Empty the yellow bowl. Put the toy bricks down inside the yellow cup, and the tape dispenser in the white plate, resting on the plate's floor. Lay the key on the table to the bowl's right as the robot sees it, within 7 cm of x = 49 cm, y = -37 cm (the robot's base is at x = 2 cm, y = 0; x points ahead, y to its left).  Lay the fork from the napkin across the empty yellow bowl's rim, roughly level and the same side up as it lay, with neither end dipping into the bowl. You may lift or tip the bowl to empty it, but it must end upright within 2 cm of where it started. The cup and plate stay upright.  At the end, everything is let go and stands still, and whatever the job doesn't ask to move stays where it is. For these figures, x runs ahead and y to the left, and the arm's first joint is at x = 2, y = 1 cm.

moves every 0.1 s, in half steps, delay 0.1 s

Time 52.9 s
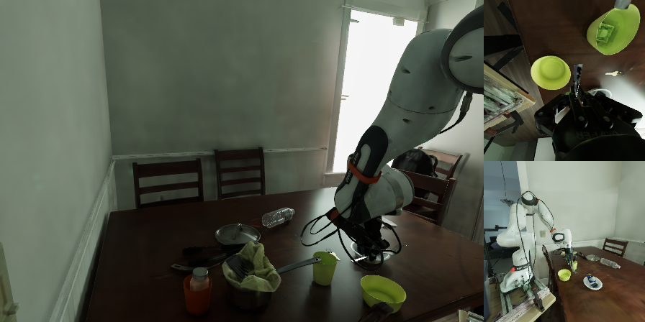C513 R602619431526596511470497595012e588476342

R493542407489520505490
R507528440491516505490
R513518461493514505490
R512514467493512505490
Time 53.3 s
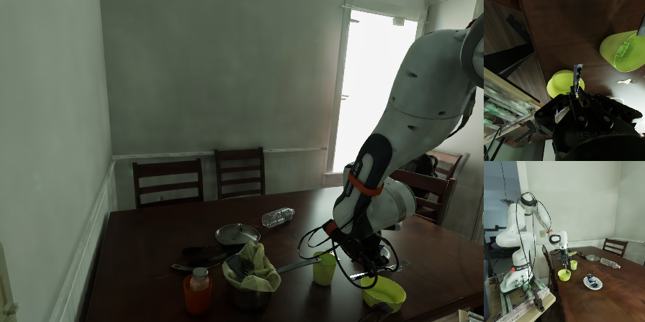C513 R600623423526596509474498597012e588476338

R512514467493510505490
R512514467493510505490
R508512469493508505490
R503508476495506505490
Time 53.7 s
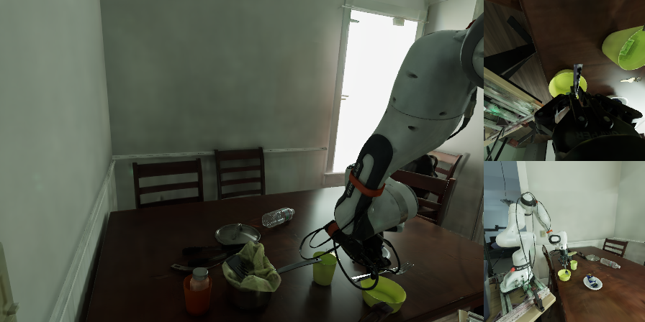C513 R601624422527596507477499597012e588476338

R496504485497504506490
R493502493
R494500497
R496498502
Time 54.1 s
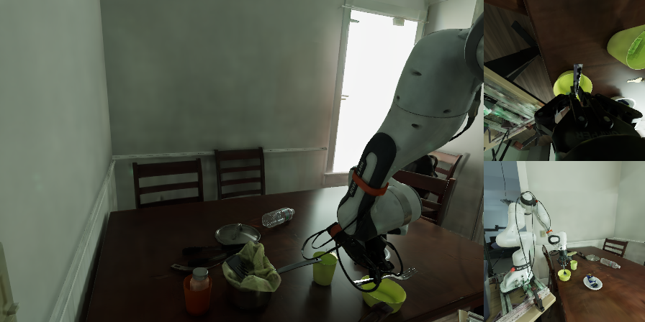C513 R601625419524597505479501598012e590475339

hold
R500498504
hold
hold
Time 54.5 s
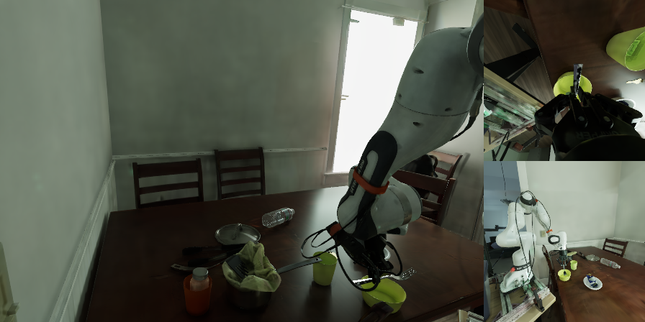C513 R601625419523597505479500598012e591475339

R504500502
R506500503
R504500502
R504500502
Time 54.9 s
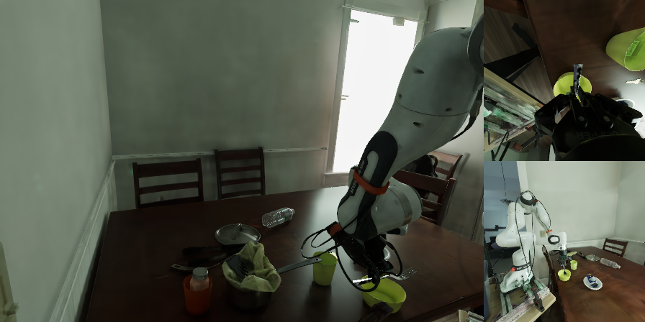C513 R601625419523597505479500598012e591475339

R504500502
R504500502
hold
hold
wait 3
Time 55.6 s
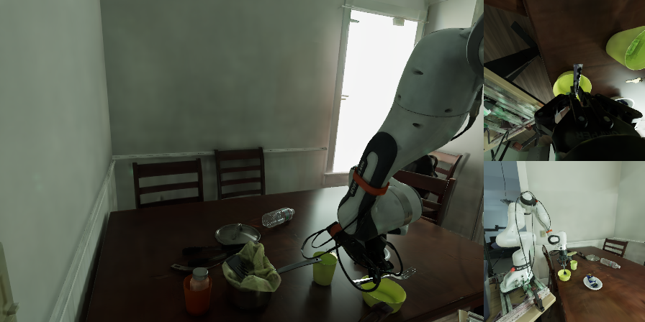C513 R601625419524597505479500598012e590475339

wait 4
R498516498
R498532496
R498538496
R500536498
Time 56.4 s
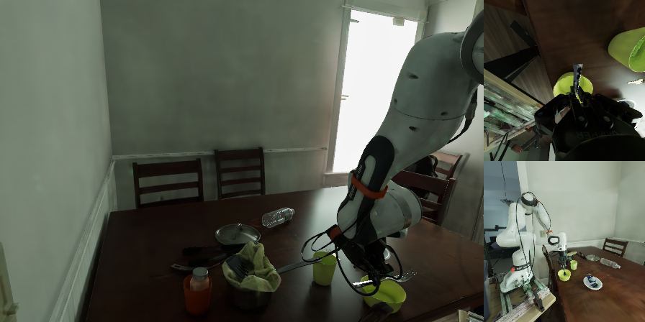C513 R601627419525597506479500598012e589476341

R500528502
R497524506
R495514507
R495506507
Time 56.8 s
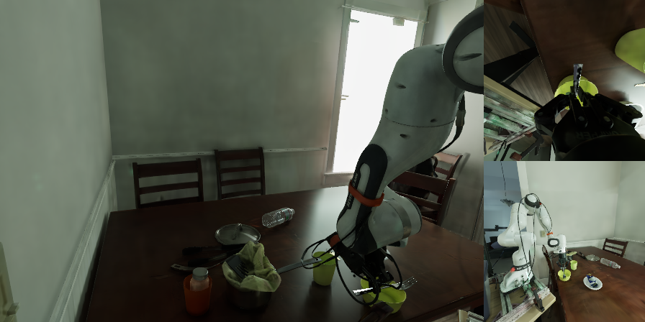C513 R601632418524597505480500598012e587477345

R497502508498496500524
R498504504498496500524
R498504504498496500524
R499502506498496500515
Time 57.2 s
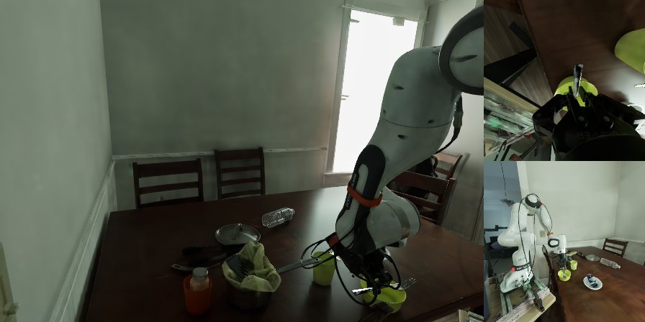C513 R601633418524597505480500598024e587478346

R499478506500496500507
R500456502
R491428495498498500528
R482410480494498499529
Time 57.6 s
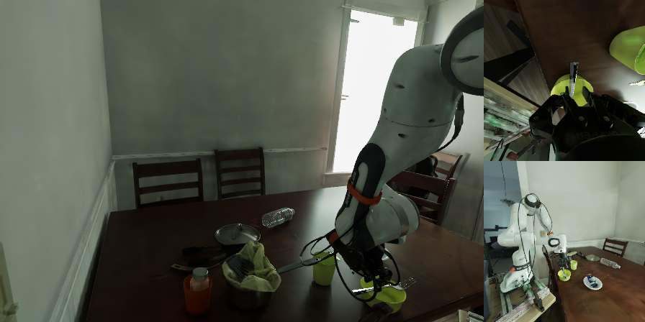C513 R601629421525597508479498598037e587477343

R475418471494500501540
R476430469494502499538
R491458473496502498530e507502428
R503476478497502496521e498506451
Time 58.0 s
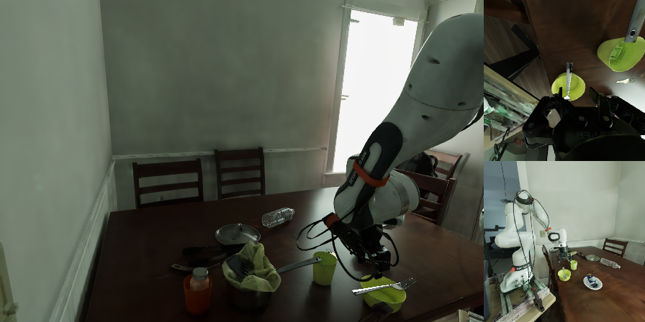C513 R597618420522597507477498597068e592474331

R508488483497504496513
R510494483497502496500
R508498483494502497500
R506500483494502499500
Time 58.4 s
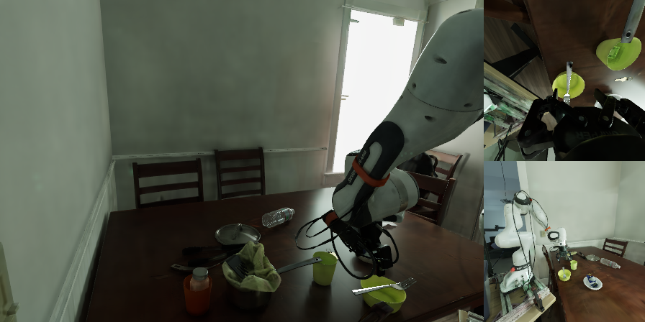C513 R597615420524597508478498597085e591475327

R504500484
R501500490
R501500494
hold
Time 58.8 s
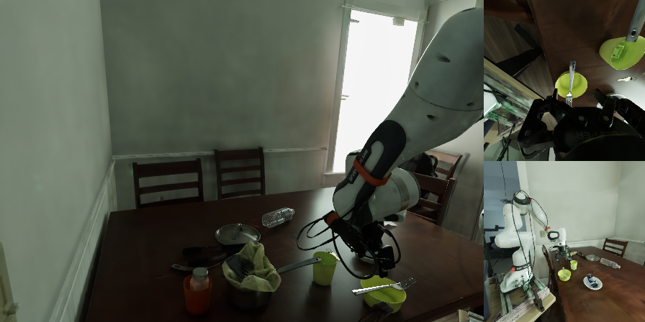C513 R597615418524597505478500598085e592475326

hold
hold
hold
hold
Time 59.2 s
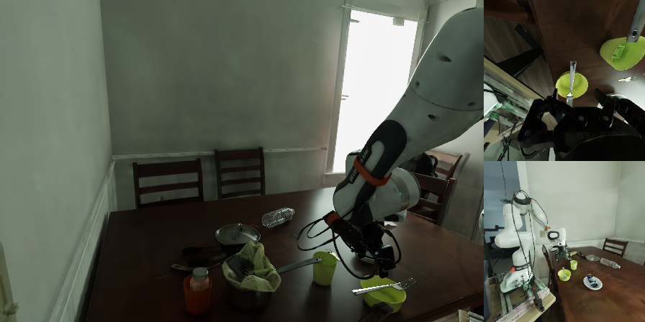C513 R597615417524597505478500598085e592475326

hold
hold
hold
hold
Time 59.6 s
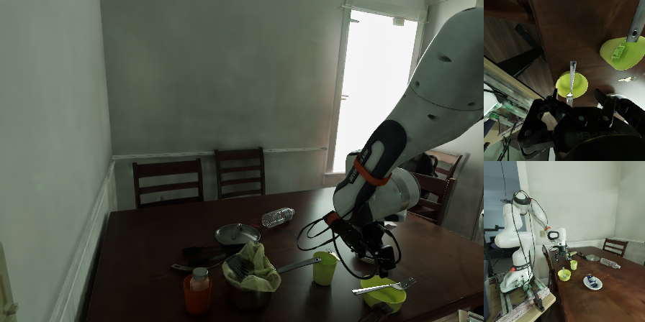C513 R597615417524597505478500598085e592475326

hold
hold
hold
hold
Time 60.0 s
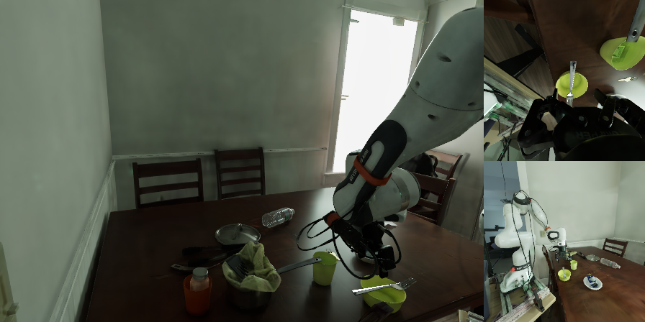C513 R597615417524597505478500598085e592475326

done
